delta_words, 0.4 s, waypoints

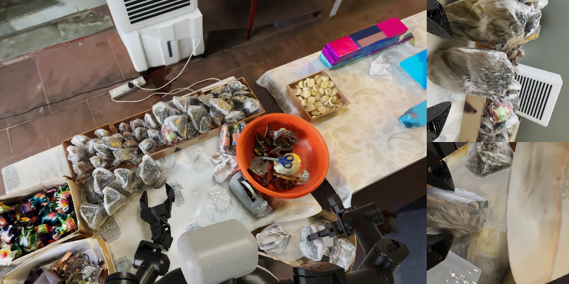R 453 1456 205, -47 87 -15, 83 50 26, 63. L -245 1322 406, -22 26 94, 92 -26 29, 92. Camera 1389, 1 91 42, 100 -1 0

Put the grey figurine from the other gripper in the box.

R down 2 tipaway 0 close 34 L right 0 tipaway 0 open 1
